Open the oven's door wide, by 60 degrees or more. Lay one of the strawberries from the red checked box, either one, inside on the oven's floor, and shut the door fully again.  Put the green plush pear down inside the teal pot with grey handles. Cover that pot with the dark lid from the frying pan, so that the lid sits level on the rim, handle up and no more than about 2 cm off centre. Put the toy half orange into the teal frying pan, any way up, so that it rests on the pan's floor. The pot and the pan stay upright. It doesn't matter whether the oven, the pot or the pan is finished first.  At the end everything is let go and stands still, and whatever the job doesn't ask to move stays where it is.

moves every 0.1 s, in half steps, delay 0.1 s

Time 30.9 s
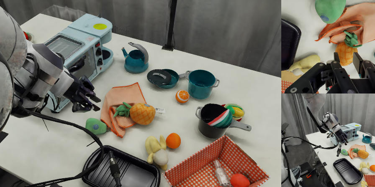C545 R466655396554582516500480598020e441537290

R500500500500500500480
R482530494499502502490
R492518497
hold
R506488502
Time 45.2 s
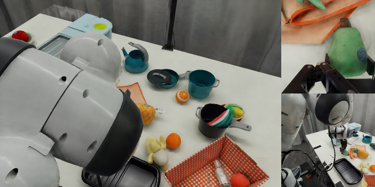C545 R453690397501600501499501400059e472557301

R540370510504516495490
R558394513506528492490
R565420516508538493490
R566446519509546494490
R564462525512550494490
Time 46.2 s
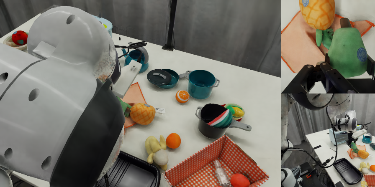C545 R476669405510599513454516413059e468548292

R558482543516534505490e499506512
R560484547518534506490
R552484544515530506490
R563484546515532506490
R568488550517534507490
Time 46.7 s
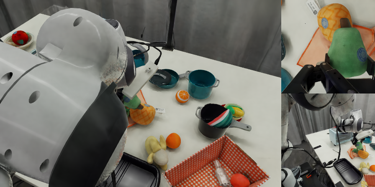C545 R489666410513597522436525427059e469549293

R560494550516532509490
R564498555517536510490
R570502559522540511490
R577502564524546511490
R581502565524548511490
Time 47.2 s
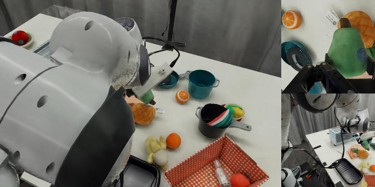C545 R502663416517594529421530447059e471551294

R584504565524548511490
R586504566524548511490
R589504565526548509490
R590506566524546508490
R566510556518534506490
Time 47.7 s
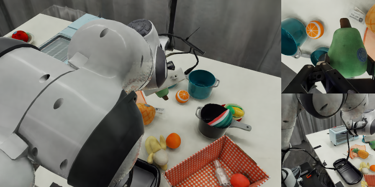C545 R519660424523590538407532480059e474555298

R566510556518532506490
R572508558518534506490
R565508550514528505490
R572508553516532505490
R577510557518536506490
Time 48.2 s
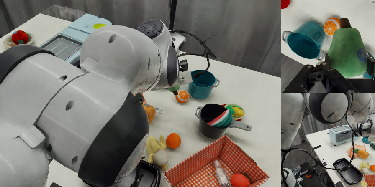C545 R531659430529586542405530504059e475561303

R560512550515530503490
R565514553516532505490e500560550
R573512556520538507490
R582510561526540509490
R585508563531540513490
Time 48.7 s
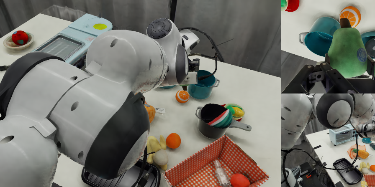C545 R544657436536582545408525529059e476567308

R564514552523528509490
R559518548523526509490
R553516546523524509490
R551514545522524511490
R546516542518522509490
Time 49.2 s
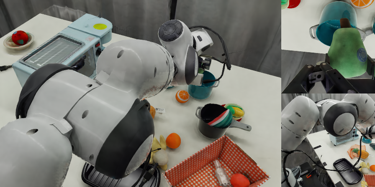C545 R557655442541576550415512551059e478576312

R539516538517518507490
R531518535514514505490
R525518531511512506490
R521520528509510504490
R521518525509510504490
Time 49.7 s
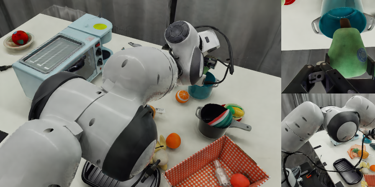C545 R563654445543573552420504560059e480582314

R521520525508510503490
R519520524508508503490
R513522519505506504490
R507522518
R504522515
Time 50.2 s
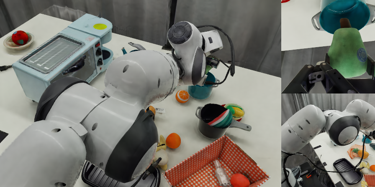C545 R566654447544572554423500563059e480585315

R501522513
R501522513
R500524510
R501522508
R501516506
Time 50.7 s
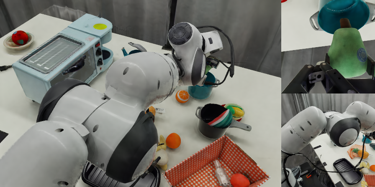C545 R566655448544572554423499564059e480587316

R502508501
hold
R502496497
R501496496
hold
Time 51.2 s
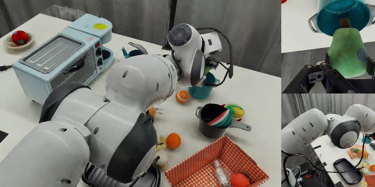C545 R566656449544572554423499564059e480590317

hold
hold
hold
hold
hold
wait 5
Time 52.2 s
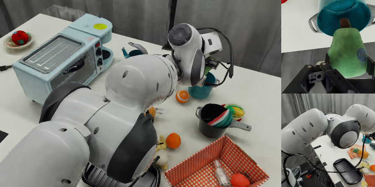C545 R566657449544572553423500564059e480590317

hold
hold
hold
hold
hold
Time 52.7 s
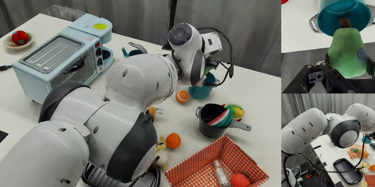C545 R566656448544572553423500564059e480589317

hold
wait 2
R511518513502500497490
R522534521506500495490
R522558521506500495490
R519578521508500493490
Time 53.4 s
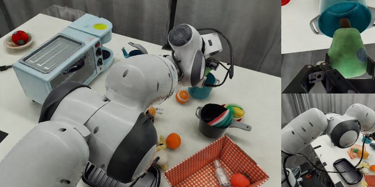C545 R566658448544573553423500564059e480590317

R515586521508500493490
R512578521508500493490
R508562523506500495490
R507546525506500495490
R506534522506500495490
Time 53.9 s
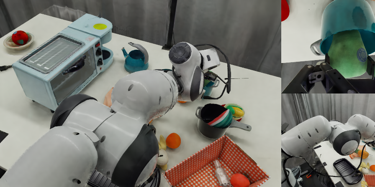C545 R567673447544573553423500564059e481599319

R506528522508500493490
R506520519508500493490
R506520519506502495490
R504520518506502495490
R504520518506502495490
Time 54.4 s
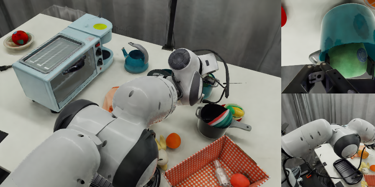C545 R568677448544572553423500563059e482604319

R503518517506502495490
R503516517508502496490
R503514517507502498490
R504510518507502498490
R504508518505502496490
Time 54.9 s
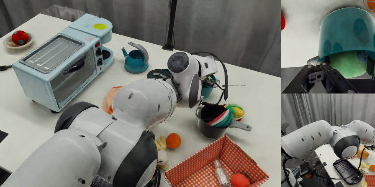C545 R567680448544572553423500564059e481606319

R503506517505502496515
R503506517505502496515
R503506517505502496515
R504504515505502496508
R505504514505500496500
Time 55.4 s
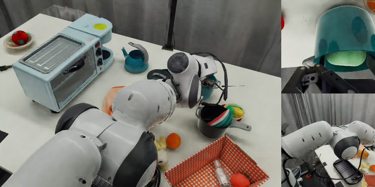C545 R567680448545571554423500564074e481607320

R504498511
R506492509
R507486508
R505486504
R503488502
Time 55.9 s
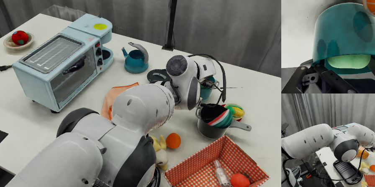C545 R568682450546570555423500564074e481611320

R503492500
R501496498
hold
hold
hold
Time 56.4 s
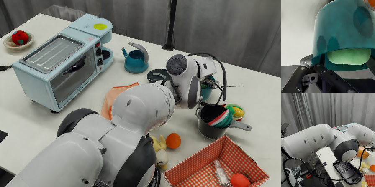C545 R568681450546569555423500564074e481611320

hold
hold
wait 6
R488454489
R480408480
R453408486498508503500
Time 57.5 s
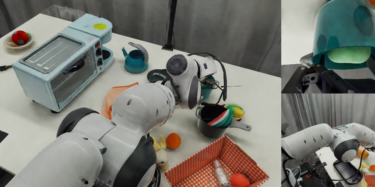C545 R568679450546568557423500563074e480609320

R430424491494516505500
R416454495491520506500
R406492503490522507491
R408516507490524507491
R413528513491526506494
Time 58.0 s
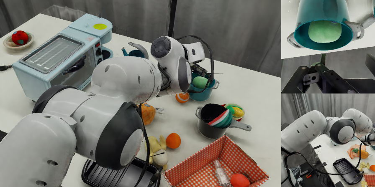C545 R556667453549570553428498570068e473593323

R437524511492520504500
R438522517493522502488
R437522521493524502488
R431524526493526502491
R437520531494520501500
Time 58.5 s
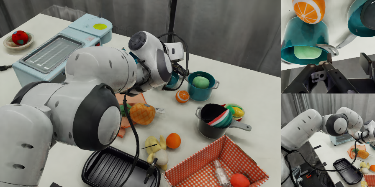C545 R542672455553573543439499579053e463591328

R442518534497516500500
R452518534497514500500
R461518533499514502500
R465518531500512500500
R467516531500510500500
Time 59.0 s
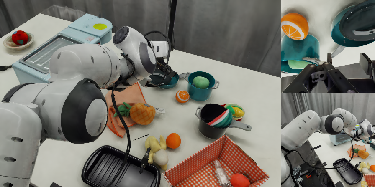C545 R532675458556575535447500585053e456593331

R471514529500508500500
R473512527
R474510525500504500500
R472510524500504500500
R472512524497506500500
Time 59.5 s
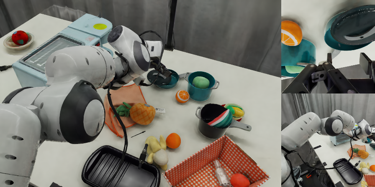C545 R529677460557575533450499587053e454597332

R475510521
R479508522
R483508520
R485506517
R487506515
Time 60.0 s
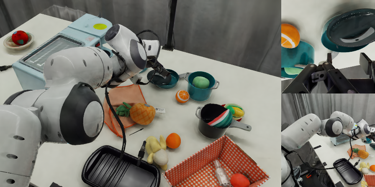C545 R527677461558575531452500588053e453599333

R487506515
R487502515
R489498514
R494492511
R501492506
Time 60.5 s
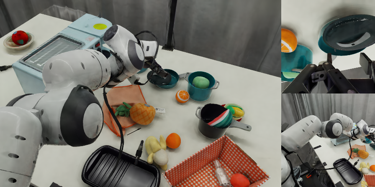C545 R525679462558576531453500588053e453602333

R504492501
R504496498
hold
hold
hold
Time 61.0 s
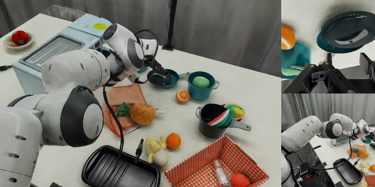C545 R525678463558575531452501588053e453603333

hold
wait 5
R496512502503500500500
R495518504505502496500
R494522508506502495500
R496524509506502495500
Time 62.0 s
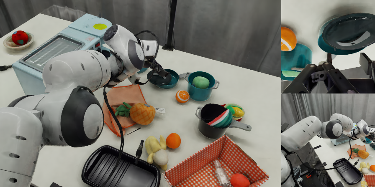C545 R525679462558576530453501588053e453603333

R497522510505502494500
R502516511506502492500
R503508512506502492500
R504506515508500493500
R504506515508500493500
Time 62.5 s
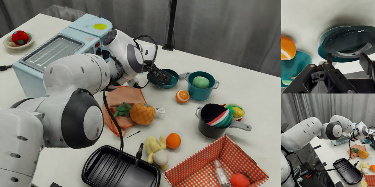C545 R524684462558576530453501588053e452605334

R503506512506500495500
R503506512505500494500
R504506511505502494500
R504506511505502494500
R504504511505502494500
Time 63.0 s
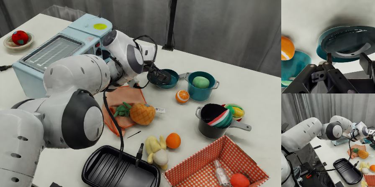C545 R524684462558575531453500588053e453606334

R504504508505502494500
R504504508504500495500
R502500507
R500494507
R499494504
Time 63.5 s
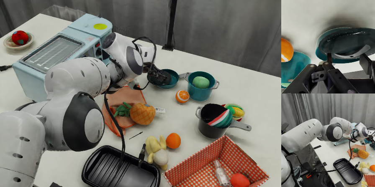C545 R525685463560574531454500589053e453608334

R500494503
R502494501
R500496500
hold
hold
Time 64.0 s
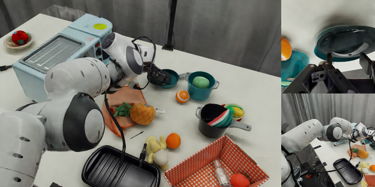C545 R525685464560573532453500588053e453609334

hold
R498502496
R494504495
R494504495499500502486
R492502494499500502486
R493502492499502502479
R493502492499502502489
R494500491499502502484
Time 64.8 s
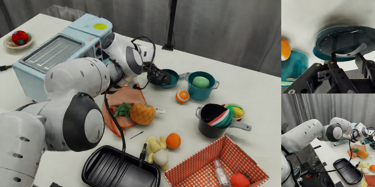C545 R524684464560573533453499588030e453609334

R494498491499502502493
R494496491499500502488
R493498490498500503494
R493494490498502503480
R494492488496502502484
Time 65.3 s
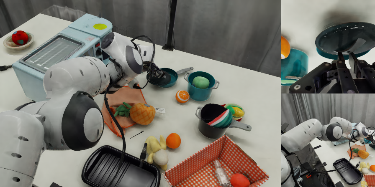C545 R524683464560573533453499588013e452608334

R493484490496502502488
R494476488
R501432488
R509390487
R533390475
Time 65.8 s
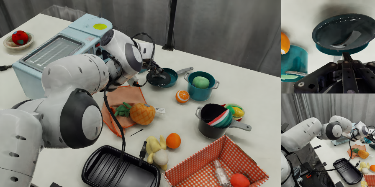C545 R524679465560572534453498588000e452605334

R554408460493500502500
R566440451492498504500
R575474446491496506500
R577494450492494507500
R576502454495494506500
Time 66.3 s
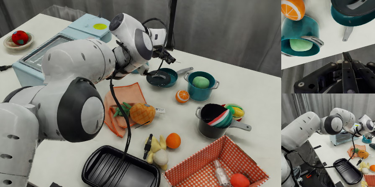C545 R539663459562571533454500589000e456595331

R552504466497494508500
R551502468498494506500
R553498469498492506500
R559496467498492506500
R550496470497494508500
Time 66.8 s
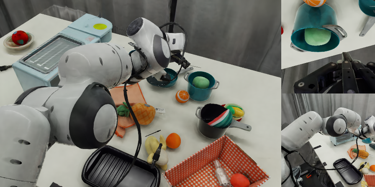C545 R551664454562571533453500588000e462594329

R545496473497494508500
R535496479498494506500
R531494485498494506500
R527494487498496506500
R522494491500496507500
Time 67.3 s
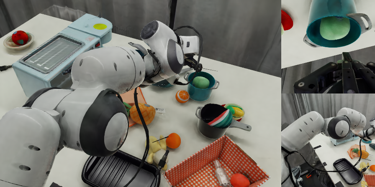C545 R561663449561572533451501587000e467594326

R519494494501496506500
R515496496501496506500
R514496498501496506500
R514498498501496506500
R516498499501496506500
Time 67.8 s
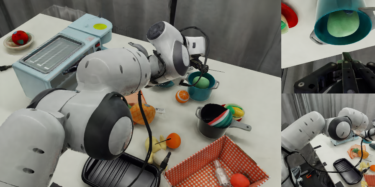C545 R565663446561572533451501587000e469594325

R512498501501496506500
R508498503501496506500
R501500506501496506500
R500502507499496504500
R498502506499496504500
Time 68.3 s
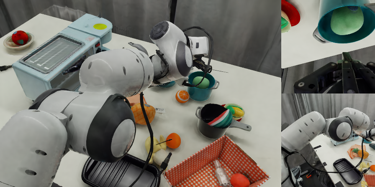C545 R567662446560572533451501587000e470594325

R498502506
R502502504
R503504502
R503504500
hold
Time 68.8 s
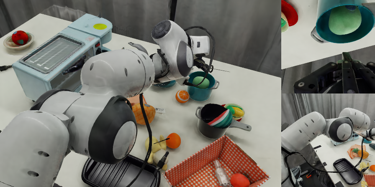C545 R567662446558573535449500586000e471595325

hold
hold
hold
hold
hold
